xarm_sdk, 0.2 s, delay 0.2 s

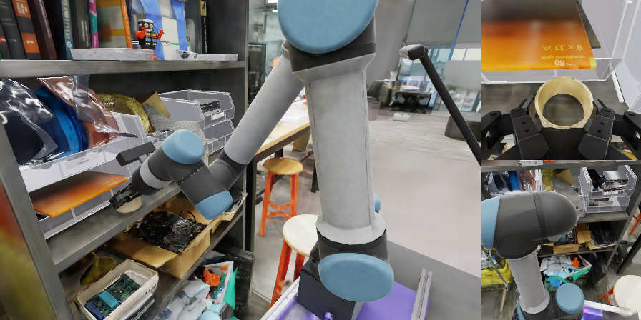R 469 323 423, 74 21 -64, 27 -96 0, 63. Camera -145 532 769, 63 -68 -38, -73 -68 0
arm.set_servo_cartesian([469.1, 323.2, 422.7, -179.7, -49.9, 15.3])
arm.set_gripper_position(626)

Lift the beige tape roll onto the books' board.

arm.set_servo_cartesian([437.4, 314.9, 429.2, -179.8, -49.8, 15.5])
arm.set_gripper_position(225)
